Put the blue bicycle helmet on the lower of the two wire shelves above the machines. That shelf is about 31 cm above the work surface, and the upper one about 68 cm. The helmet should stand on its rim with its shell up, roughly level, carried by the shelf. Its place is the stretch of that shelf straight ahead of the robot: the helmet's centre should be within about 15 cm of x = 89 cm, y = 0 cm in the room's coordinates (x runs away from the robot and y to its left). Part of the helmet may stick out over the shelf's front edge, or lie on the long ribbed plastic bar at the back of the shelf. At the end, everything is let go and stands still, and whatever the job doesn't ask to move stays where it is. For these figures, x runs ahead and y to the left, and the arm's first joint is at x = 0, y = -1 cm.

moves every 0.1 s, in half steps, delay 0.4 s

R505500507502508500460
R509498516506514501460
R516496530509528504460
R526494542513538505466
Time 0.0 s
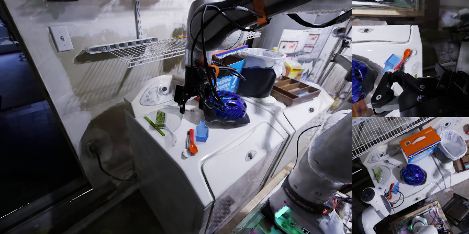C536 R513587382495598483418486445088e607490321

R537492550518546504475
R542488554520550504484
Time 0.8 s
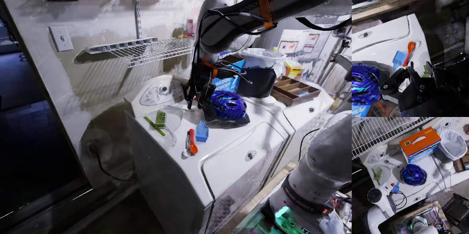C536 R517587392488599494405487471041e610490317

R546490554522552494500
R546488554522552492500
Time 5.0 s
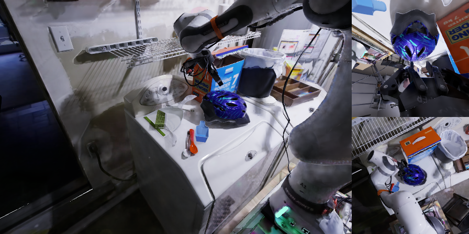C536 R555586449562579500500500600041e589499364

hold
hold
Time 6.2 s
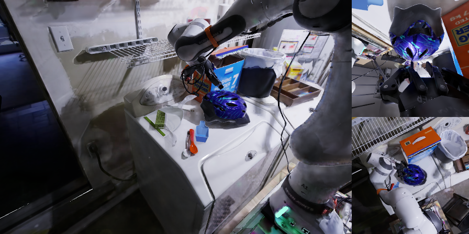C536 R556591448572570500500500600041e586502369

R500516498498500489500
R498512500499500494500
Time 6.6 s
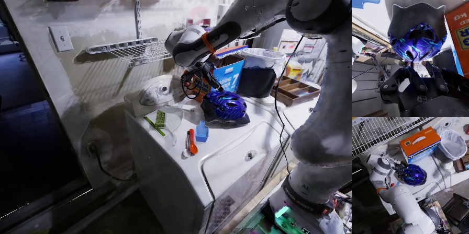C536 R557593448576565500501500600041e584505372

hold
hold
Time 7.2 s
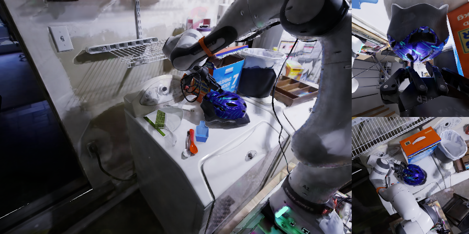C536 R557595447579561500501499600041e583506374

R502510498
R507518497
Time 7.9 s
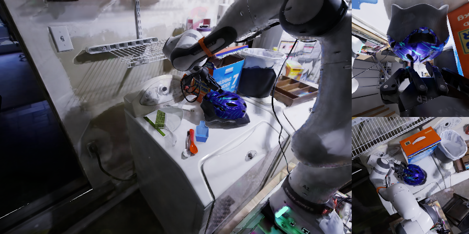C536 R557596448579561499501500600041e583507374

R515518495504498503494
R519514496504498503494
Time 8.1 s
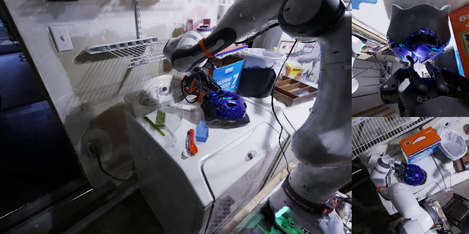C536 R558597447579561498502501600041e583507375

R517510495504498503495
R521510496
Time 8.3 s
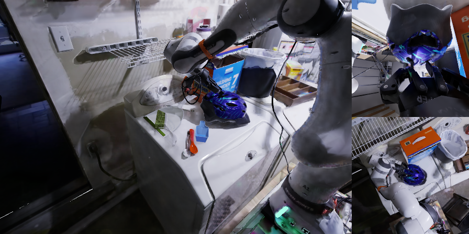C536 R558598447579561498502502600041e583508376

R524508495
R526506495505498503500e508478471
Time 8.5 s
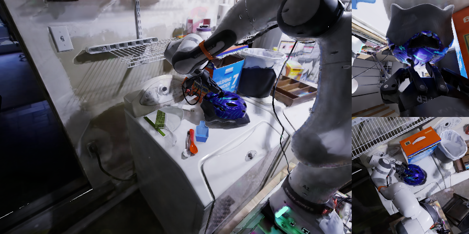C536 R559599447580561497502502600037e583508376

R521504496505498503500e508478471
R518500493505498503500
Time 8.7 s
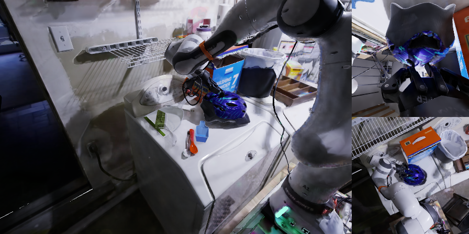C536 R560600447580560497502502600035e583508376

R512498490503496505500
R508498489503496505500
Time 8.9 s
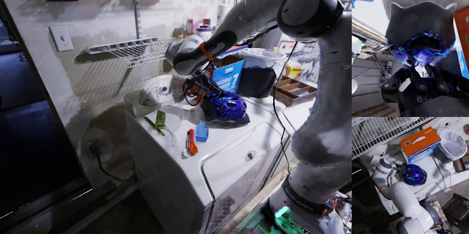C536 R560600447580560497502502600034e583508376

R508498489503496505500
R509498487
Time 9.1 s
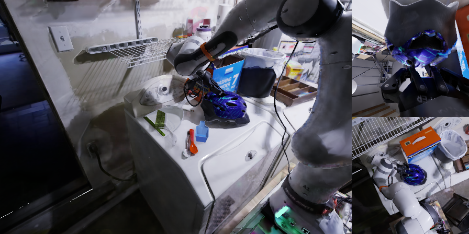C536 R561601448580560497502502600034e583507375

R509500487
R506502489
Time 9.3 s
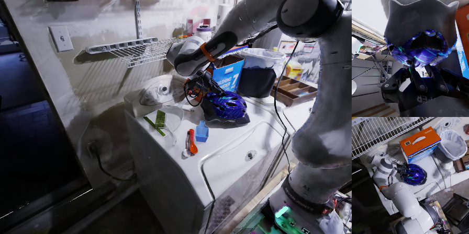C536 R562601448580560498502501600034e583507375

R504504493
R501504496
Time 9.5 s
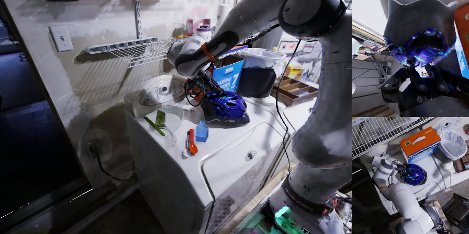C536 R562601448579561499501500600034e583506374

R500506500
R500504502
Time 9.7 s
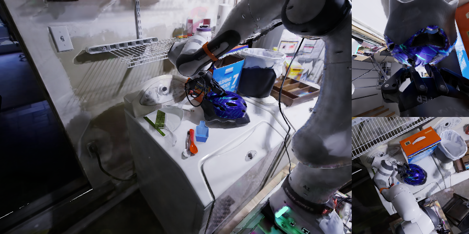C536 R562600447579561500500499600034e584505372

R500504502
R498504502
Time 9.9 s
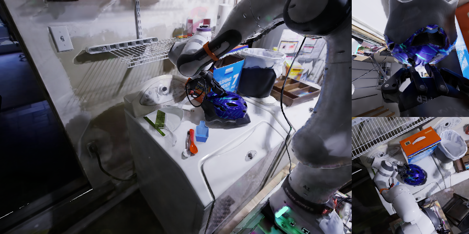C536 R563600447579561501500499600034e584504371

R497504504
R497504504
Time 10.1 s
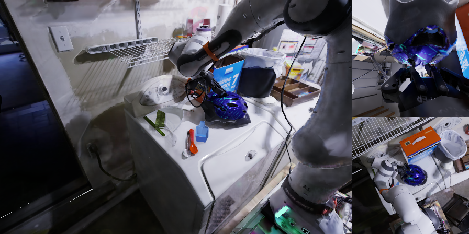C536 R563600446579561500500499600034e584504371

R497502504
R495502503
R495502503
R495502503
R495502503
R495500503
R495500503500500500466
R497500504500502500466
R498498502500502500469
R498498502500500500472
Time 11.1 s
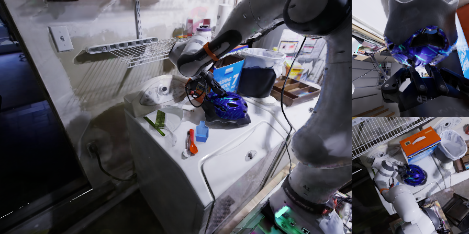C536 R563601446579562500500500600034e584504371

R500498500500500500472
R500498498500500498472
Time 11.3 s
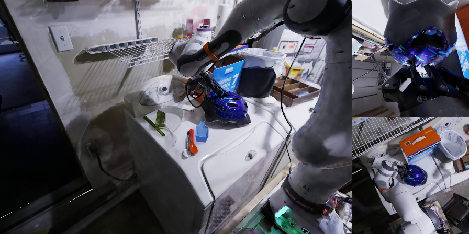C536 R563601446579562500500500600030e584505372

hold
hold
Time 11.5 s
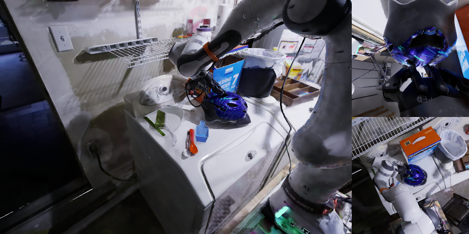C536 R563601447579562500501500600029e584505372

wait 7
R501482496
R500468490
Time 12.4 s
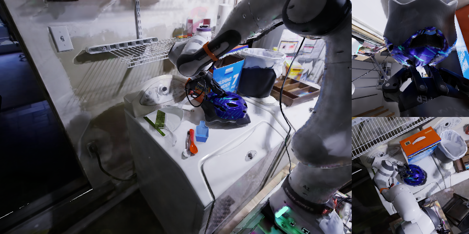C536 R563601447579562499501500600029e584505372

R495446476500494500490
R488424467502490500490
R482400447502482500490
R480384429500474500490
R476380407500462500490
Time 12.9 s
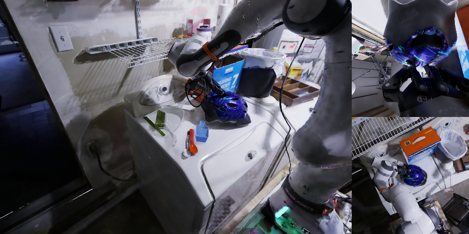C536 R562600446579561499501501600029e584505372

R475382393502454498490
R473388382502448498490
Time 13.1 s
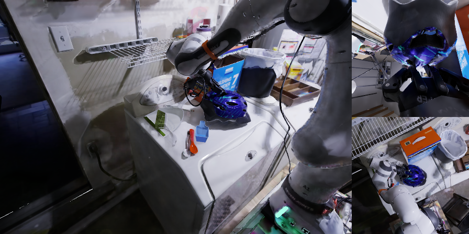C536 R561598445579561500499500600029e584504371

R473396382504444499490
R477404391504442501490
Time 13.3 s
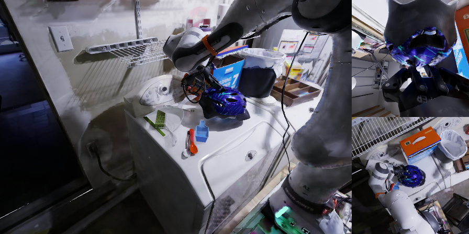C536 R557590441579561505493501600029e584501365

R482408400504440501490
R486412420504440499490
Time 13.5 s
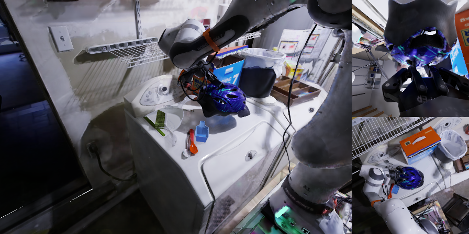C536 R553582434578561513482502598029e585496356

R489416434504440499490
R490422457506442499490
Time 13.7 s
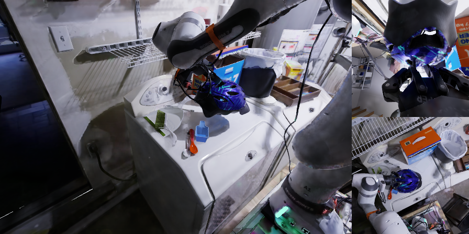C536 R548575425576561523469502595029e587493344

R493428474504442501490
R495432493504442501490
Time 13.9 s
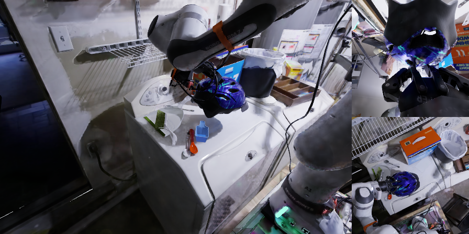C536 R544568418572561534456502590029e590491332

R499432506504442501490
R498432512506440501490
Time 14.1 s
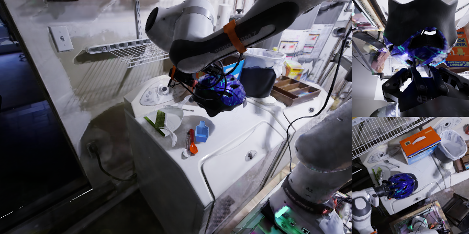C536 R541562413567560545443502582029e593490322

R497430516506440499490
R495428515508438500490e596532428
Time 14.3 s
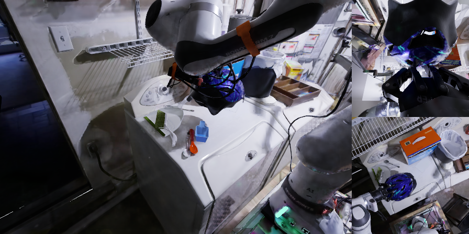C536 R538557411560559554432502574029e597491314

R493428515508438500490
R491430514508438500490
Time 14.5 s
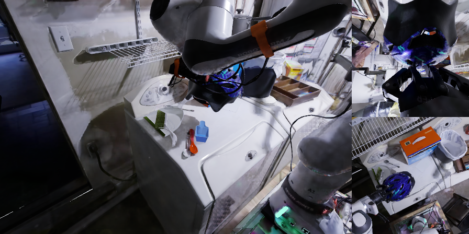C536 R536553411552560561423502564029e602492308

R489430512508438500490
R490432510508438502490
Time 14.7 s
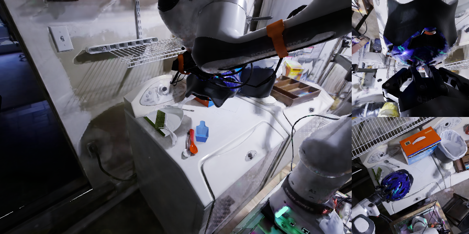C536 R534549412543559568415501553029e607493304

R488432510508438502490
R485434513510438502490
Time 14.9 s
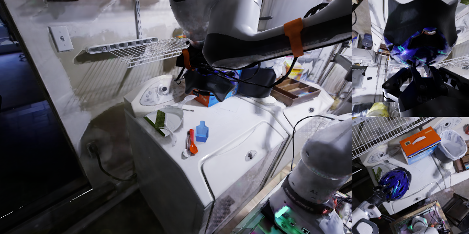C536 R532544413533559574408501540029e612495301

R482436517510438502490
R478440526510438502490
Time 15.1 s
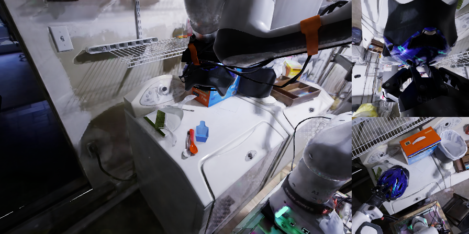C536 R530539414522558578404501527029e617496299

R473444531510438502490
R469446543511436504490
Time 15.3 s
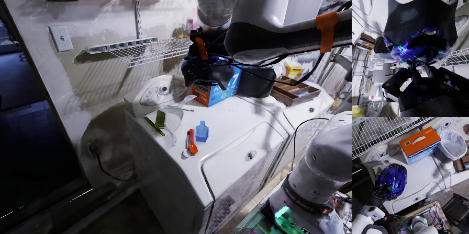C536 R529534415511558581401501513029e622498297

R463448552511436504490
R462452554511440506490
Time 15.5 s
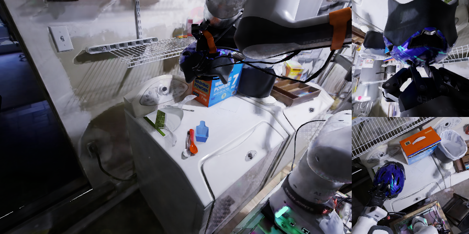C536 R527530417500556583400501499029e627499298

R463460552509446506490
R463466543509454506490
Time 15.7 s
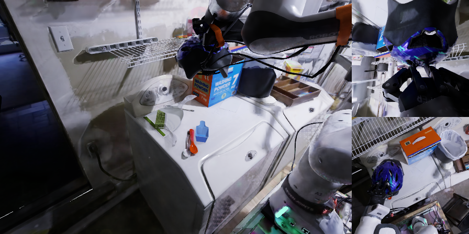C536 R524526420488555582401501485029e630499299

R462464537507462506490
R465462530507466506490
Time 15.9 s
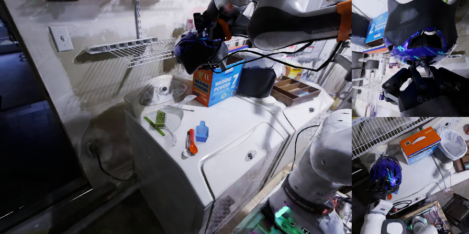C536 R522522425476554581404501471029e633499303

R466460526507470507490
R471462521506474509490
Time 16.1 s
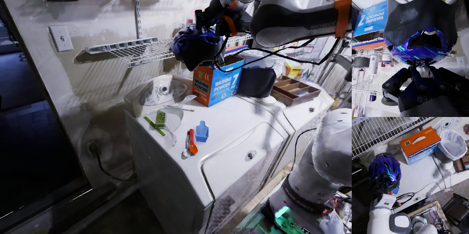C536 R521521429466553578409501460029e634498307

R477466514504480509490
R479468512504482509490
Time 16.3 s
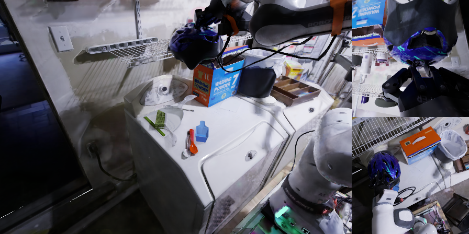C536 R519520432460552576412501453029e635498311

R482468511504482509490
R481466512504482509490
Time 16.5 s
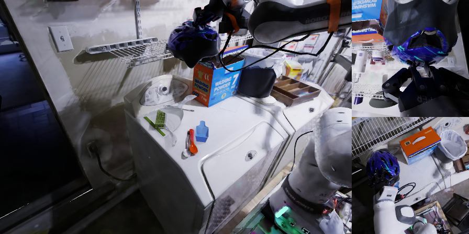C536 R517519434456551574415502448029e636497314

R481466514504482509490
R483468513504484511490
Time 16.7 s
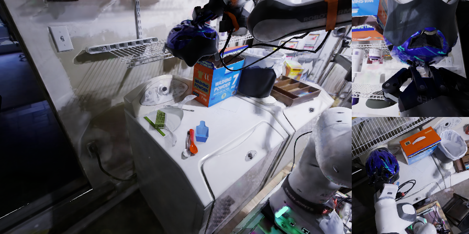C536 R516519435453551572417502445029e636497316

R484470507504488511490
R487474503502490509490
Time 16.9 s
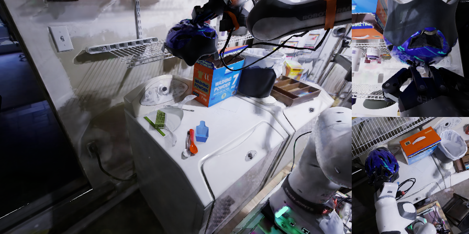C536 R516518436452551571418502443029e636497318

R490474500502492509490
R492474500502492509490
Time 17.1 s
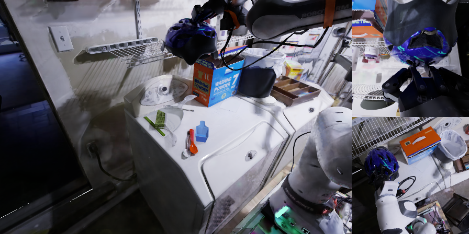C536 R515517437450551570420502440029e637497319

R494474501502494509490
R496478501502494509490
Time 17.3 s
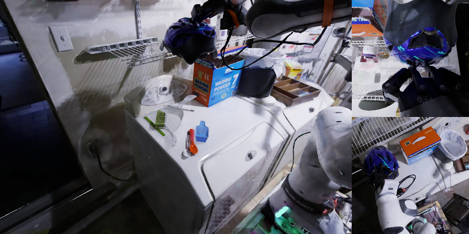C536 R515517437449551569421502439029e637497320

R496486499503496507490
R498494498
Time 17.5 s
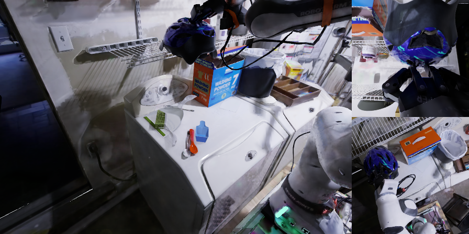C536 R514517437448550569421502439029e637497321

R501498496
R501502496
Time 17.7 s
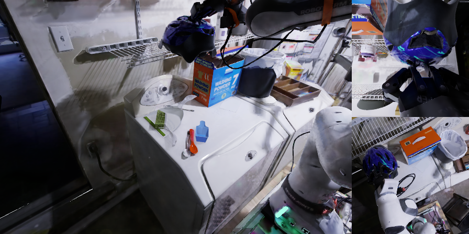C536 R514515438446549568422501438029e637497321

R501504496
R501504496
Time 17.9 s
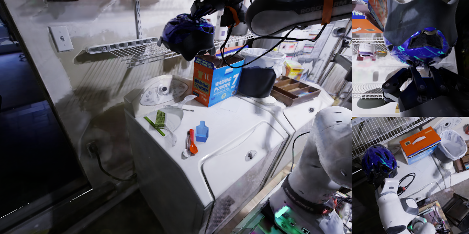C536 R513514438445548568422500437029e637497322

R503504496
R503504496
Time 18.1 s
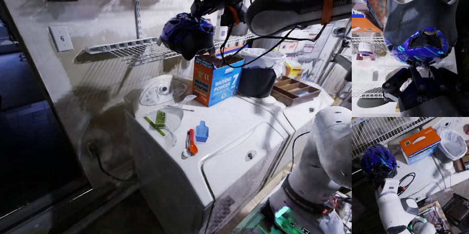C536 R513513438444547568423500437029e637497322

R503504496
R503504496
R503502496
R503502496
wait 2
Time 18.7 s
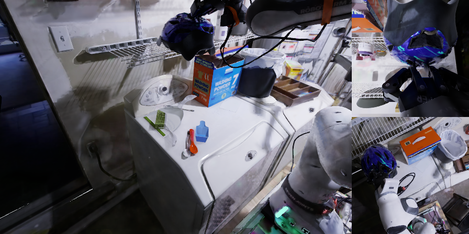C536 R513514438444547568423500437029e637497322

hold
hold
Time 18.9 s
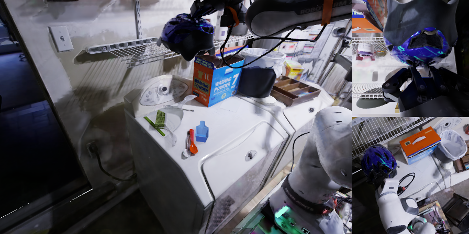C536 R513514438444547568423500436029e637497322

hold
hold
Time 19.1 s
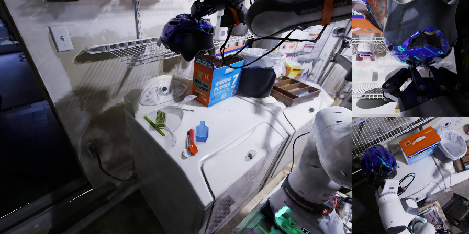C536 R513514437444547568423500436029e638497322

hold
R488500520
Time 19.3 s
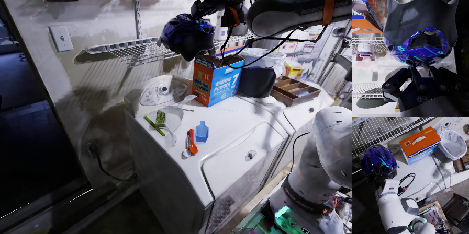C536 R513514437444547568423500436029e638497322

R474500539
R456502565
R440500586
R430498594
R421496598
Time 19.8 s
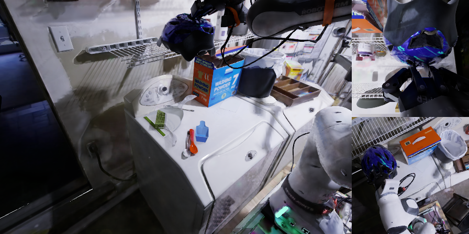C536 R513514437444547568423499436029e638497322

R418494602
R416492603
